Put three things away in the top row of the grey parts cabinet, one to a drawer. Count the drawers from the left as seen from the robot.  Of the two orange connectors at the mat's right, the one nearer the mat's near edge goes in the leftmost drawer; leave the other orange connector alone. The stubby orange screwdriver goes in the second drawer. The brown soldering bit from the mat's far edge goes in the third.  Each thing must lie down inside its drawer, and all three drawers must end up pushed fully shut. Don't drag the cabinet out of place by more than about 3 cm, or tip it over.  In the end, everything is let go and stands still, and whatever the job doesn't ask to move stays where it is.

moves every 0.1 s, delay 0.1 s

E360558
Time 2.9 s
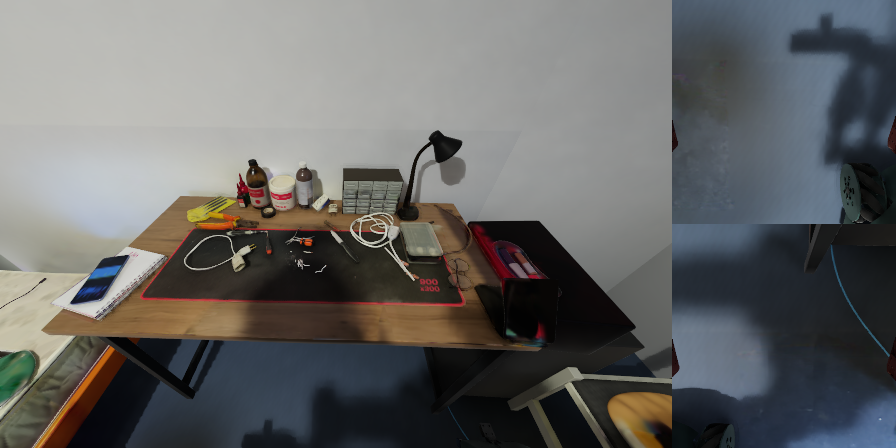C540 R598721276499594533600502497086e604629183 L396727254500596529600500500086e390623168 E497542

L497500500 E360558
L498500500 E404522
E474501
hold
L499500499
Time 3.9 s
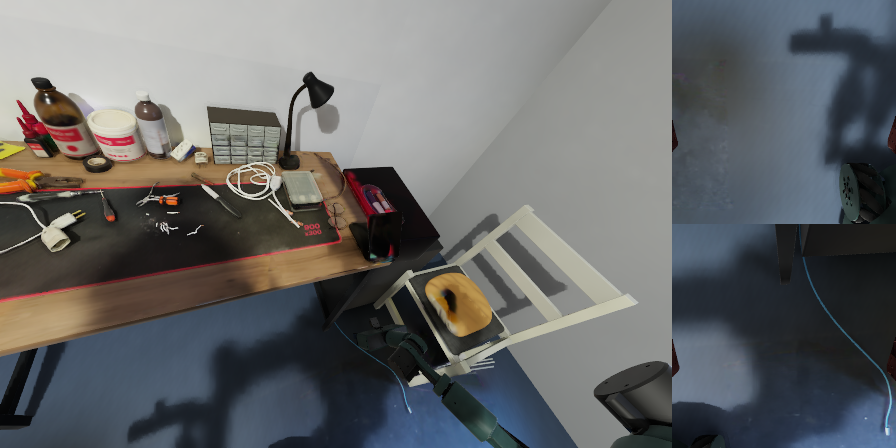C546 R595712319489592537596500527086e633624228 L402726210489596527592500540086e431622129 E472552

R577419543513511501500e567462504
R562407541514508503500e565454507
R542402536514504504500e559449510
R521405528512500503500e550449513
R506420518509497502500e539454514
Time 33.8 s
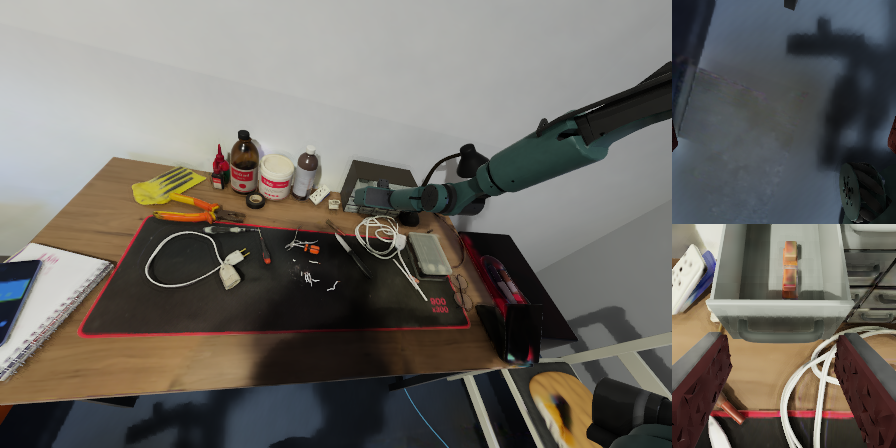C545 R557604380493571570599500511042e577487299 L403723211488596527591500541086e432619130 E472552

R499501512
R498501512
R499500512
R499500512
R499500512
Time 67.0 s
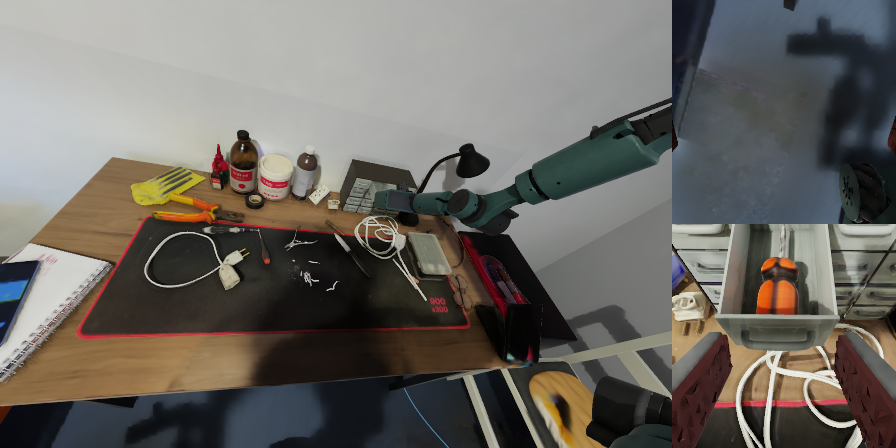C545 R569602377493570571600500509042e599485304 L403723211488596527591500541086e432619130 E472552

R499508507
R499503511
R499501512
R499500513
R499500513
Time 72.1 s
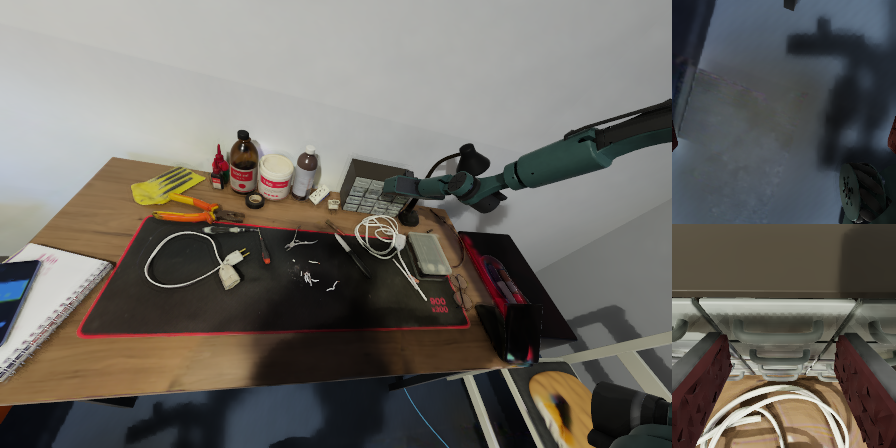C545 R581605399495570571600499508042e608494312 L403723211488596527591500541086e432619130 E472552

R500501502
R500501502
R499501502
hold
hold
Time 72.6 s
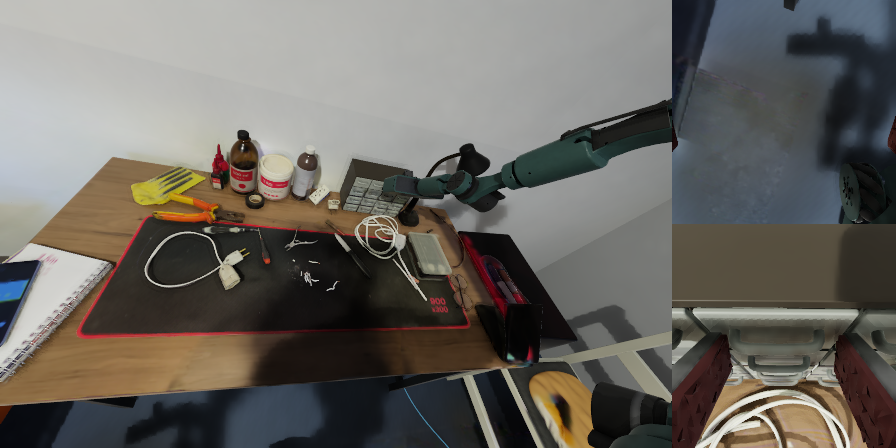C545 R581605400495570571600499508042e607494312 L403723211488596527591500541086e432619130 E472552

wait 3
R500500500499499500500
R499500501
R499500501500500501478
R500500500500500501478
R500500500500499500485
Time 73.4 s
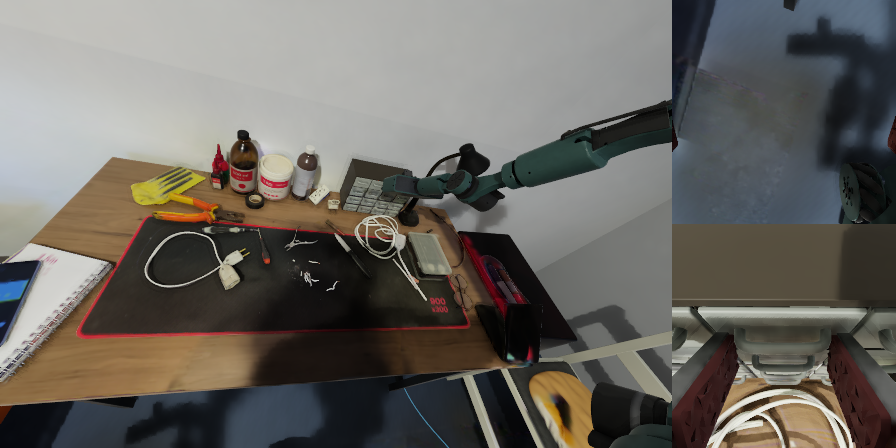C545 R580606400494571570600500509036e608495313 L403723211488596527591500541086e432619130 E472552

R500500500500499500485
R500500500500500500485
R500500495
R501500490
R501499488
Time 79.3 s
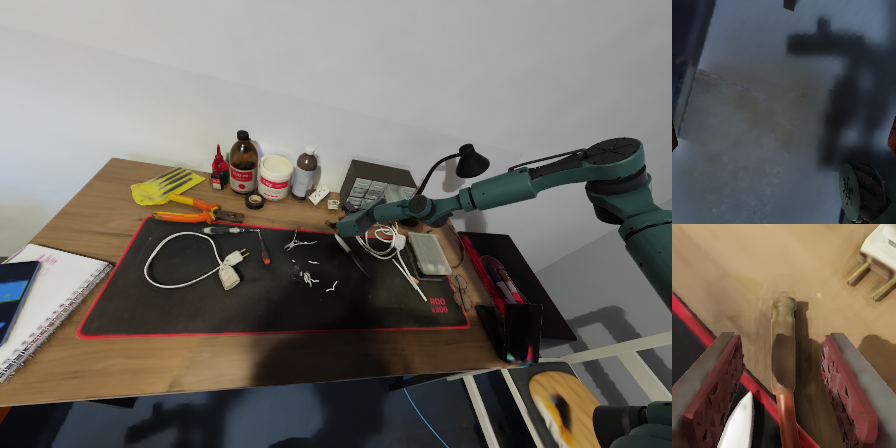C545 R538631375453579539564500577031e618520326 L403723211488596527591500541086e432619130 E472552

R500507501
R500507501
R500509501
R501507500
R501502500501500500470
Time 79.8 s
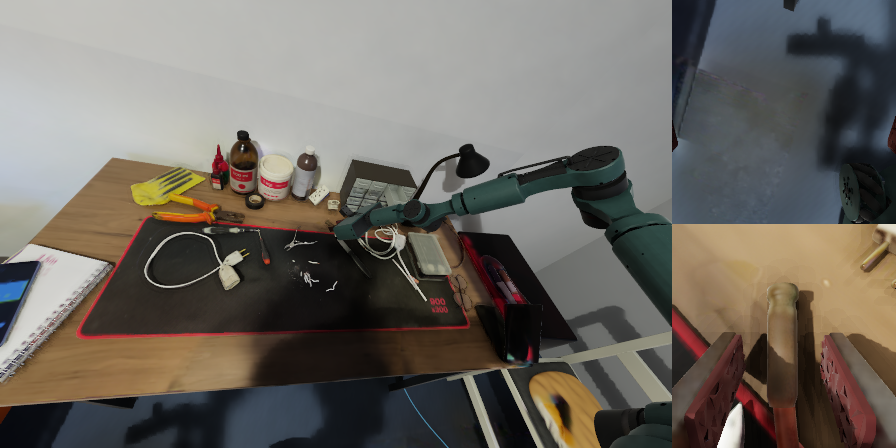C545 R538636376453580539564500577030e617524327 L403723211488596527591500541086e432619130 E472552

R500500500501500500470
R500500499500500500484
R500500500500500500488
R500500500500500500488
R500500500500500500488
R499490499
R499480498
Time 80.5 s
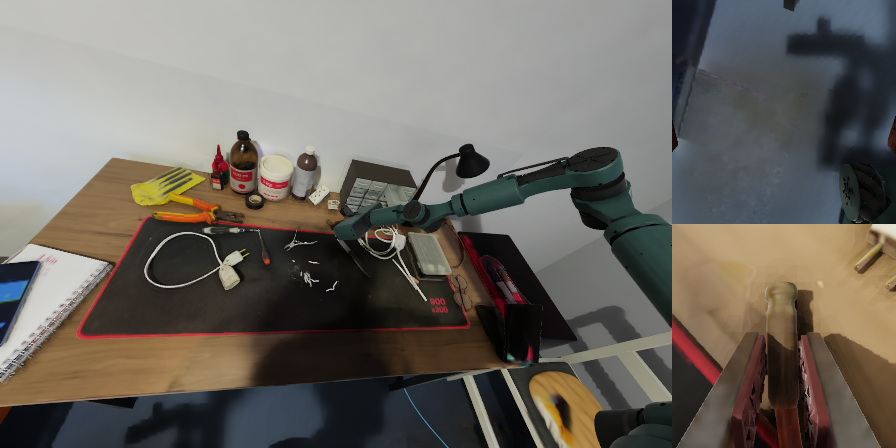C545 R538635376454579540564499577012e617524327 L403723211488596527591500541086e432619130 E472552

R500479498
R499479498499500500490
R499488500
R500497501
hold
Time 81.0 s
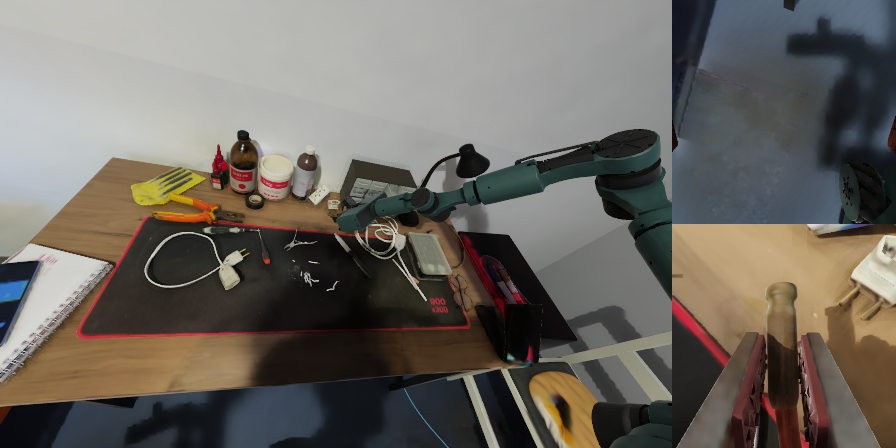C545 R537626376453579539564500577012e617515324 L403723211488596527591500541086e432619130 E472552

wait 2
R500490500
R501479500
R508472503500504500490
R515467506499508500490
R524471509499512499490
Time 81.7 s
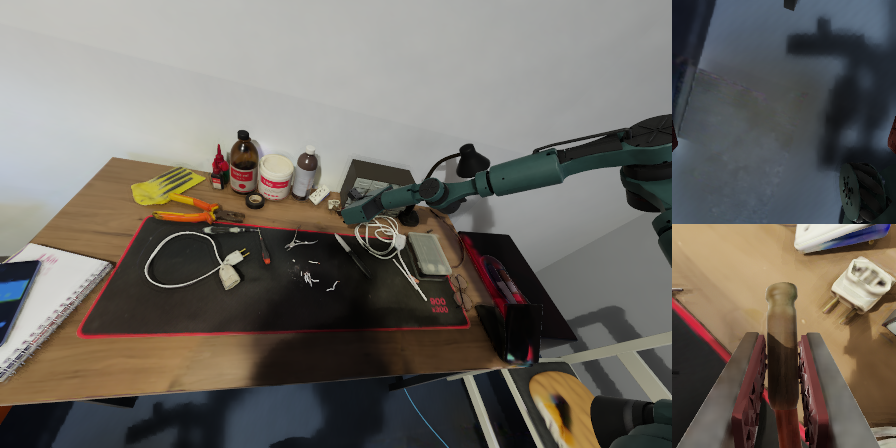C545 R540617377455579541567500574012e617507321 L403723211488596527591500541086e432619130 E472552

R531477512499516499490
R534478513498517499490
R533476513498517499490
R534478512499517498490
R533477512499516499490
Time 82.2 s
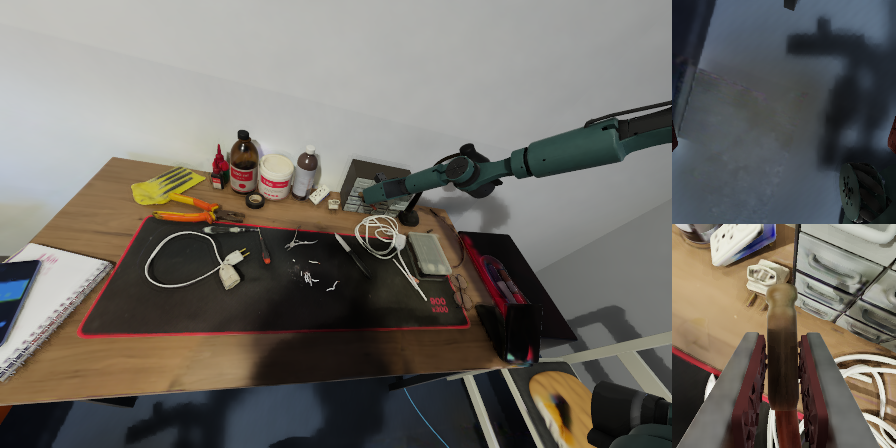C546 R556604382470582549586502550012e613492310 L403723211488596527591500541086e432619130 E472552

R532477512499516499490
R534478513498517498490
R533477513498517499490
R532477512499516499490
R525482509499512499490
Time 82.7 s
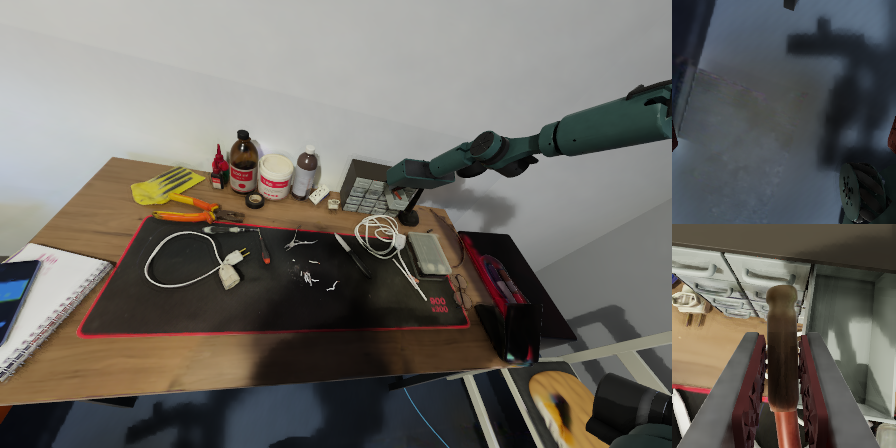C546 R574593388488584552598502520012e604482300 L403723211488596527591500541086e432619130 E472552

R517487507499509499490
R508494503500505499490
R502498501
R500499501
hold
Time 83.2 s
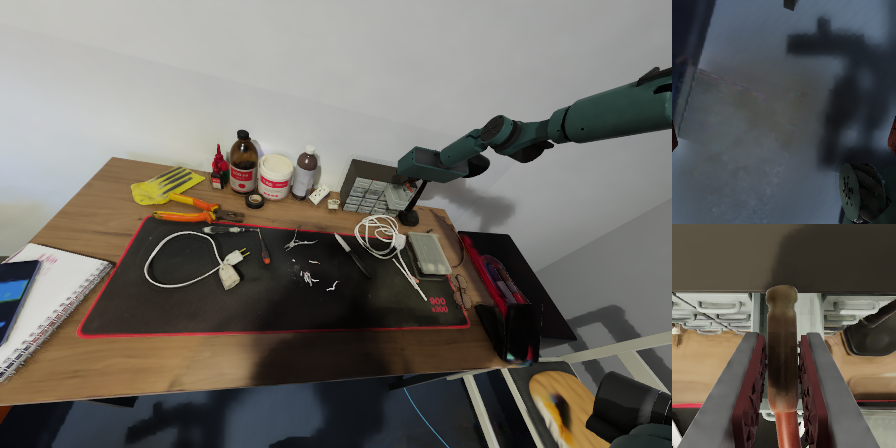C546 R581588391495585553600500509012e599480298 L403723211488596527591500541086e432619130 E472552

hold
R500500500493500500490
R500501501486500499490
R500502501483500498490
R499503499482500498490
R500506502487501499490
R500509502492501499490
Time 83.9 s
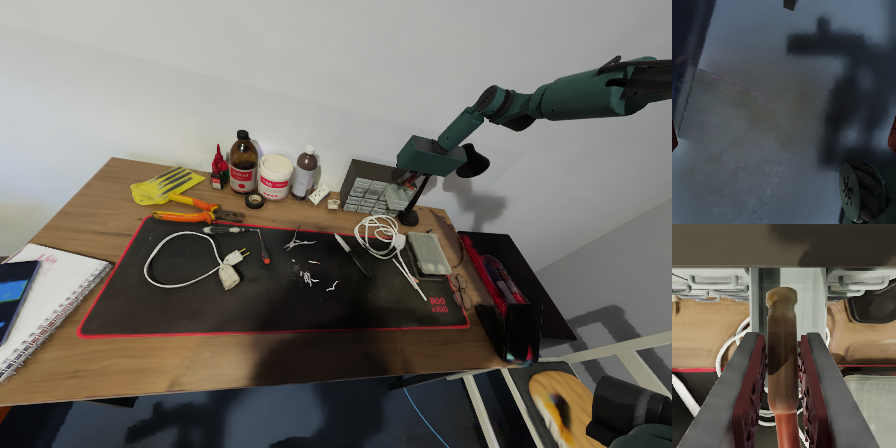C545 R580589391497595530600501509012e594486304 L403723211488596527591500541086e432619130 E472552

R500510502496500500490
R500513500
R499512501
R499513501
R500513501
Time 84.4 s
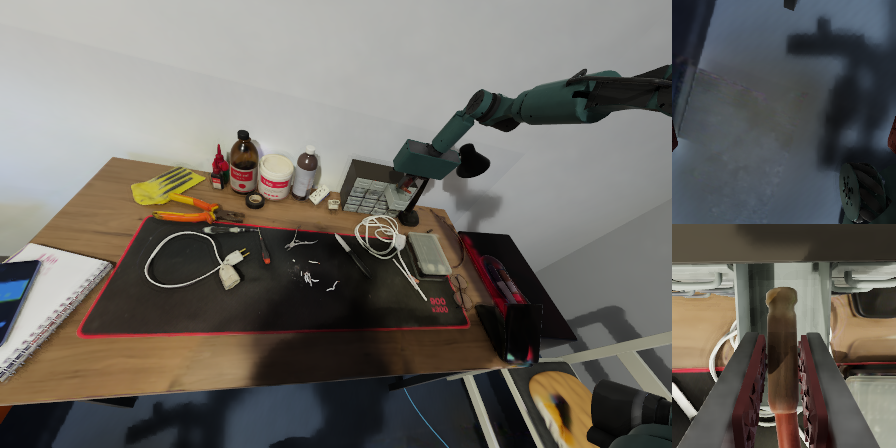C545 R581594392498597525600500507012e593492309 L403723211488596527591500541086e432619130 E472552

R500513501
R499511504
R499509506501499500490
R499506509502499500490
R499504510503500500490
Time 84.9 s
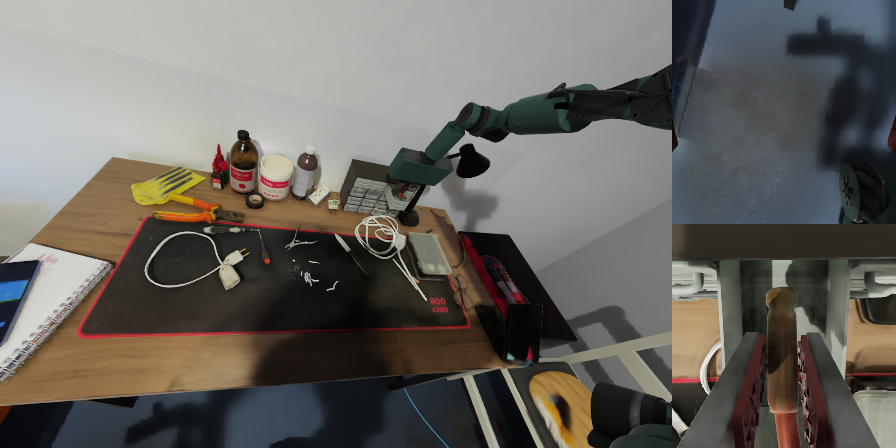C545 R581601393498597525600500508012e593495311 L403723211488596527591500541086e432619130 E472552

R499504508507500501490
R499504505510500501490
R500505501514500501490
R500504500517500502490
R500505498516501502490
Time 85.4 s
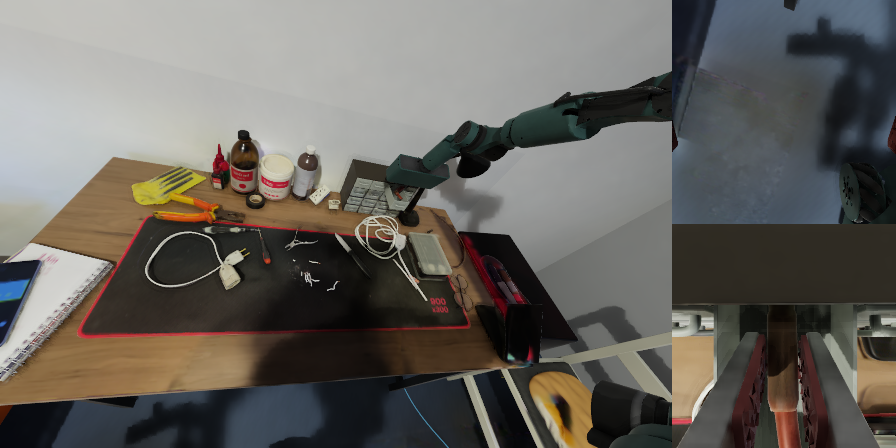C545 R581603397496590543600500508012e595492310 L403723211488596527591500541086e432619130 E472552

R500505497514500501490
R500502498508500500514
R500500499502500500506
hold
hold
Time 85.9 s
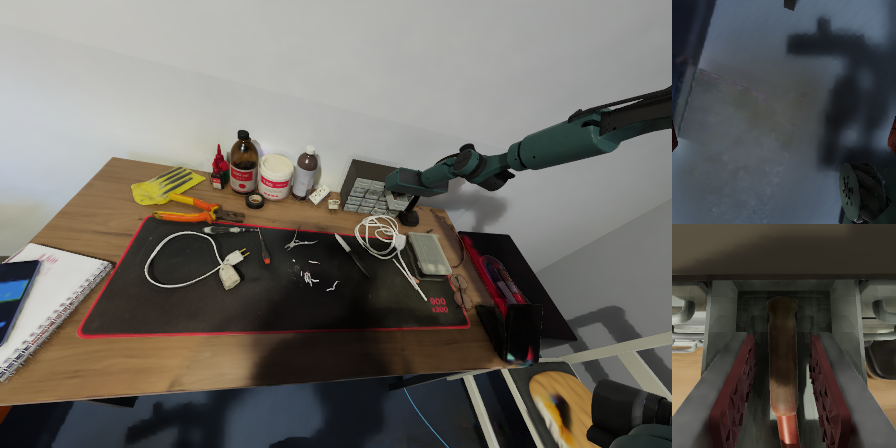C545 R581605396495582557600500508020e601490308 L403723211488596527591500541086e432619130 E472552

hold
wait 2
R500492500
R501483500
R502476488504501500500
R503473476507501501500
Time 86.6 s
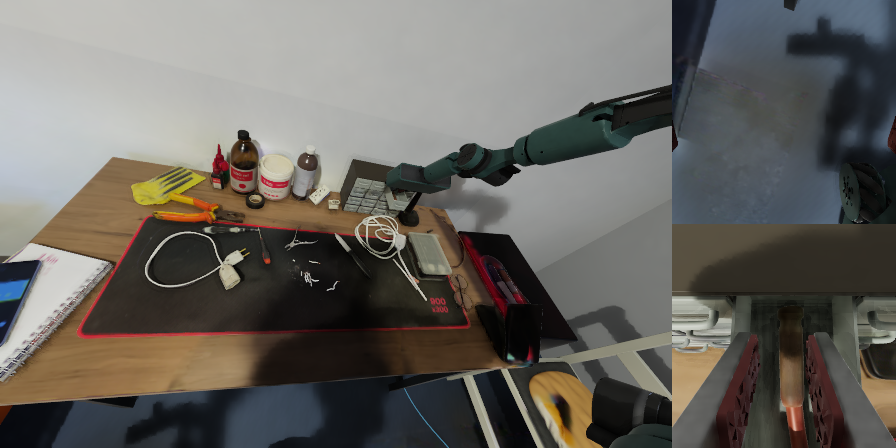C545 R580599395495581558600501509018e601487305 L403723211488596527591500541086e432619130 E472552

R503474470509500501517
R504477468510500501517
R503483475508500501512
R502488485505500501507
R501496492
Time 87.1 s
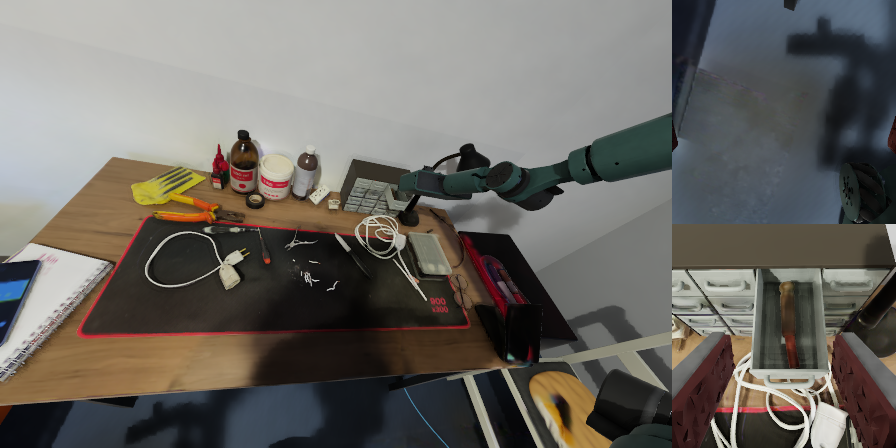C546 R582588381494572570600501508040e607477294 L403723211488596527591500541086e432619130 E472552

R500499498
hold
hold
R500505499
R500510498
R500513497
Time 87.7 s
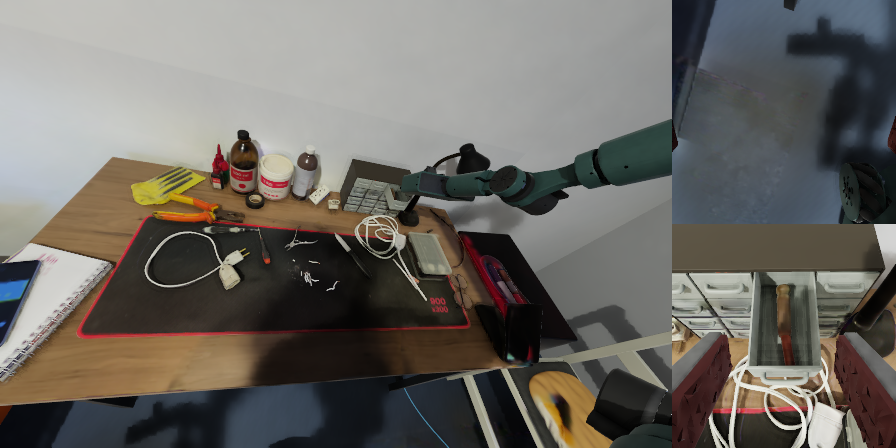C546 R582588381494570571600501508042e609477293 L403723211488596527591500541086e432619130 E472552

R500513497
R500512497
R500513497
R500513497
R500512497
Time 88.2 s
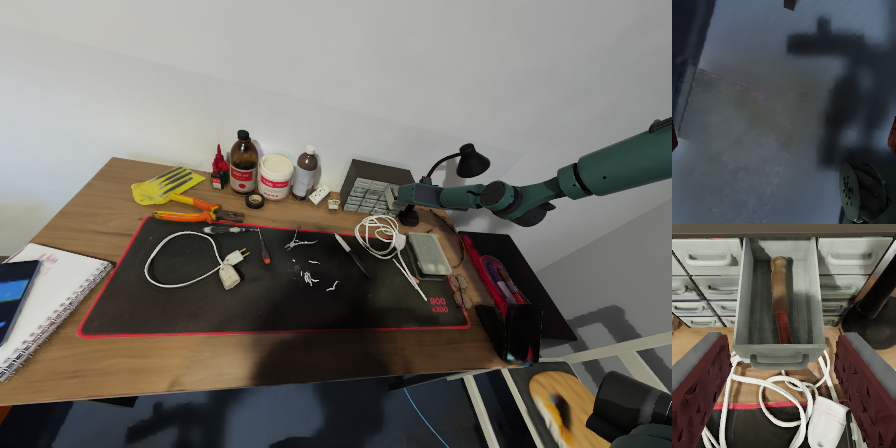C546 R583595379494570571600500508042e609481298 L403723211488596527591500541086e432619130 E472552

R500512497
R500513497
R500513497
R500513498
R499511503
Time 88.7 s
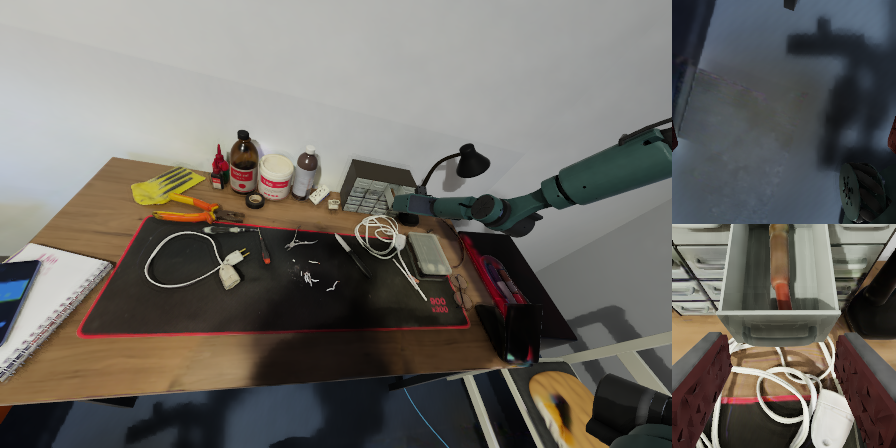C545 R583602378494570571600500508042e609485303 L403723211488596527591500541086e432619130 E472552

R498507508
R499504511
R499501512
R499500512500499499500
R498500512
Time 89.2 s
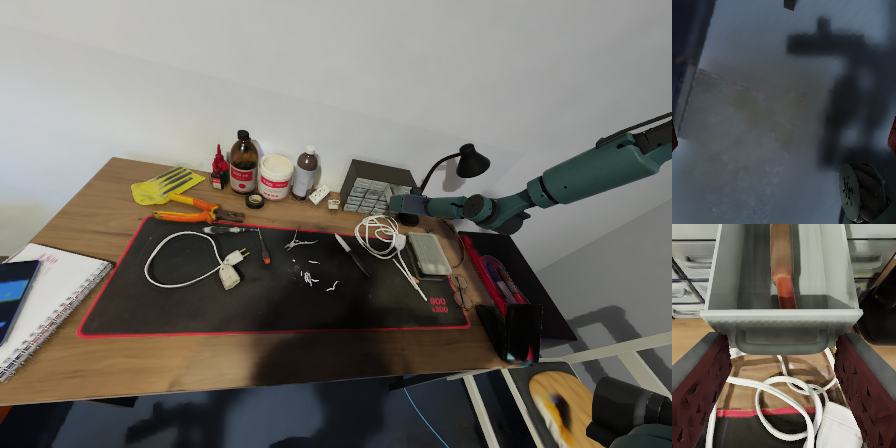C545 R582605382494571570600500508042e609488306 L403723211488596527591500541086e432619130 E472552

R498500512
R499500513
R499500512
R499500512
R499500513
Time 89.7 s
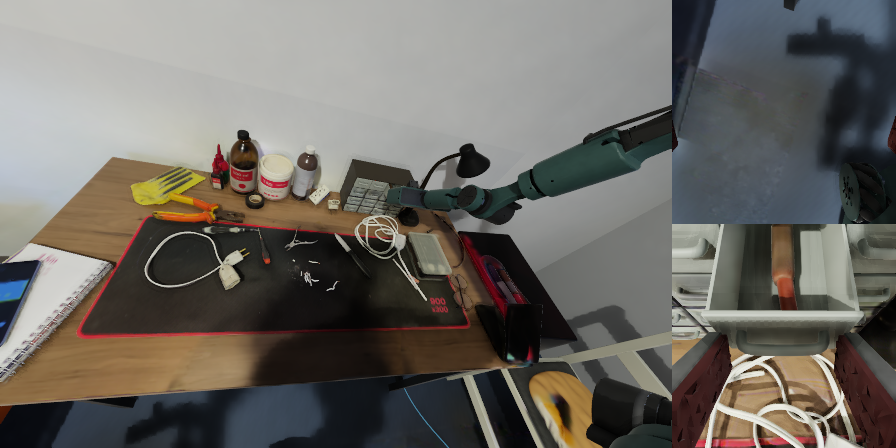C545 R582605389494571570600500509042e608490308 L403723211488596527591500541086e432619130 E472552

R498500512
R498500512
R499500512
R499501513
R498501513
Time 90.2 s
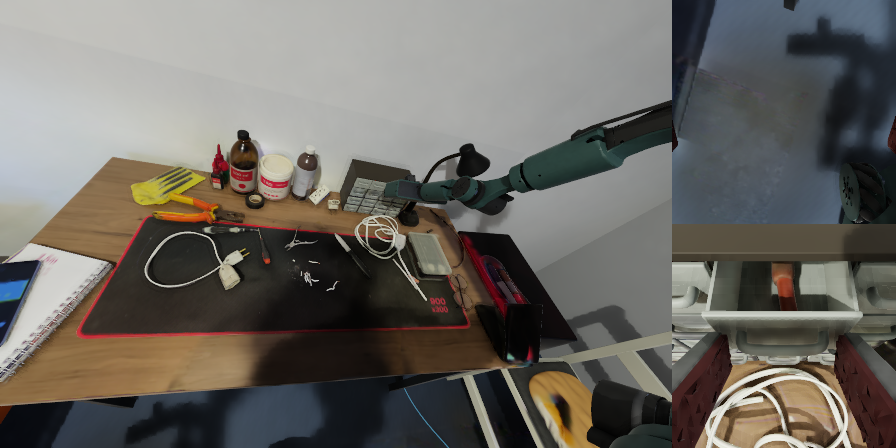C545 R581605395494571571600500509042e607492310 L403723211488596527591500541086e432619130 E472552

R498500512
R499500512
R500495499
R500491488
R500483478
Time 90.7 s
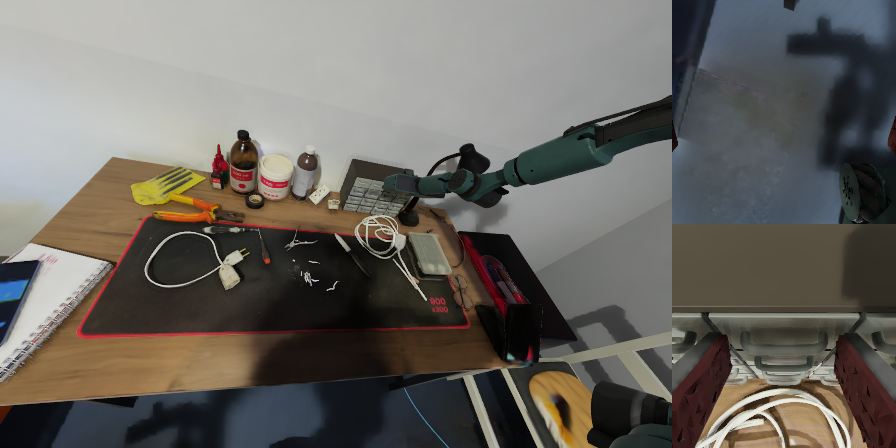C546 R580603399494570571600500509042e606492310 L403723211488596527591500541086e432619130 E472552

R500478470
R499477469500500500514
R499476470500500500514
R499482478500500500508
R500488486
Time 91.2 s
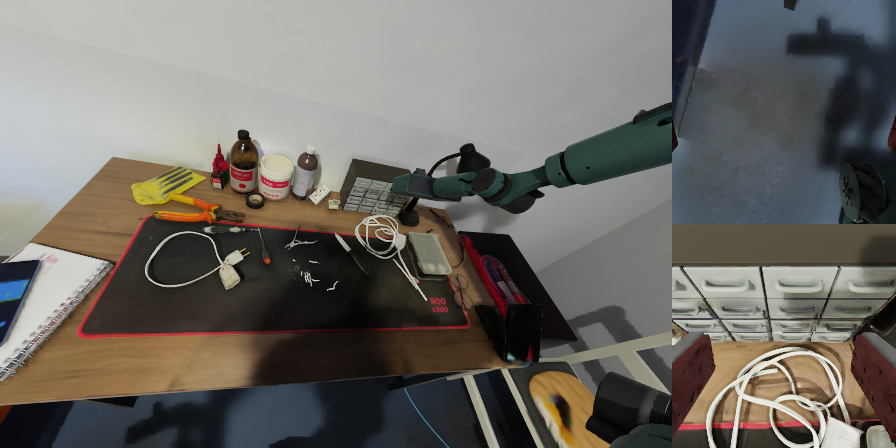C546 R579593384493571570600501509057e606481299 L403723211488596527591500541086e432619130 E472552

R500494493
R500498499
hold
hold
hold
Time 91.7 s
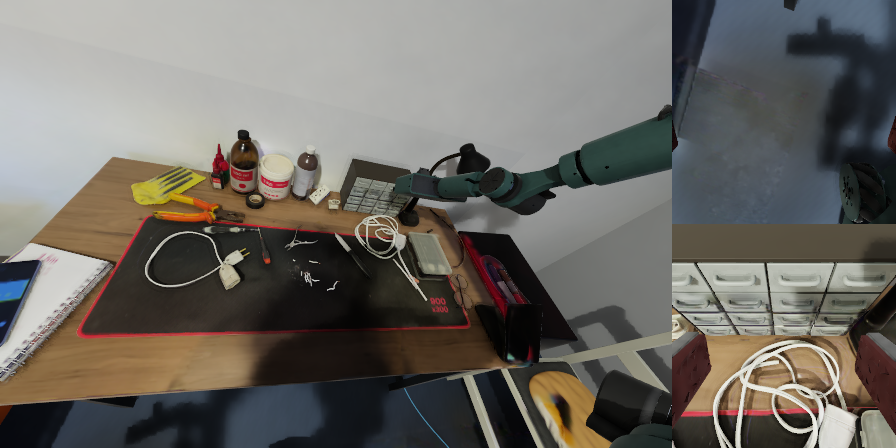C546 R579591381494571570600500509059e605478295 L403723211488596527591500541086e432619130 E472552

hold
hold
hold
hold
hold
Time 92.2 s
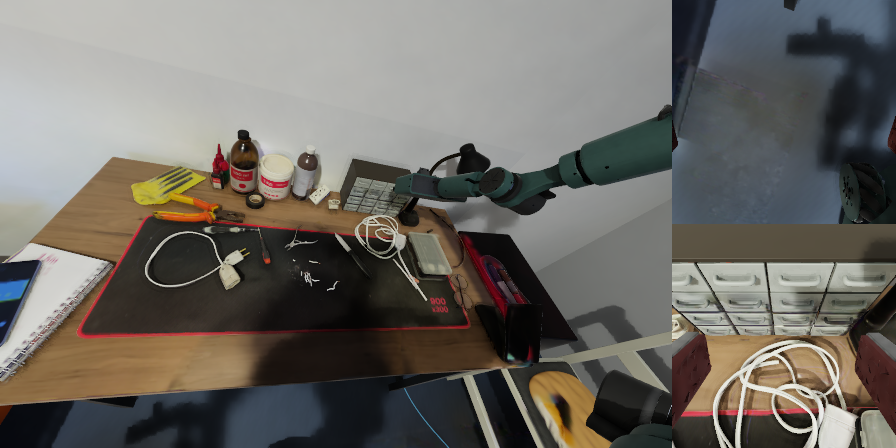C546 R579591381494571570600500509059e605478295 L403723211488596527591500541086e432619130 E472552

hold
hold
hold
hold
hold
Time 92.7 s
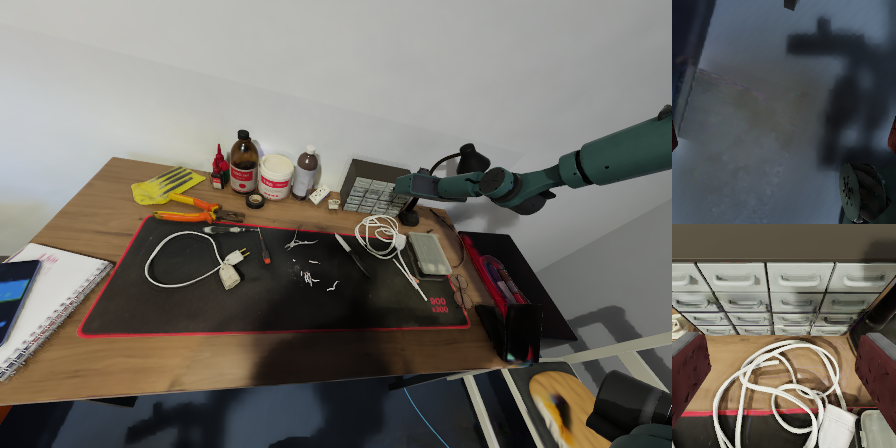C546 R579591381494571570600500509059e605478295 L403723211488596527591500541086e432619130 E472552

done
